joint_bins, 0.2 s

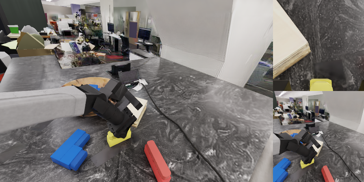R joints -7 142 125 -38 12 16, 577 -89 30, 53 -26 -81, -45 -89 0, 28. Camera 311 -283 444, 75 40 -52, 51 -85 8

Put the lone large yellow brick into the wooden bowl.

127 126 151 101 121 122 0
